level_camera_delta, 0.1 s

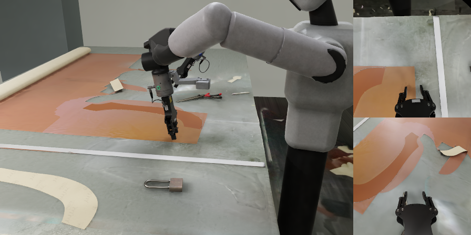R -11 442 1480, -57 81 -13, -26 -3 96, 53. L -11 486 1034, 19 98 -4, -18 0 -98, 46. Camera 522, 0 39 92, 100 1 0

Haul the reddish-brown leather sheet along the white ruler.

R464500494498507506501 L500505499500500500499
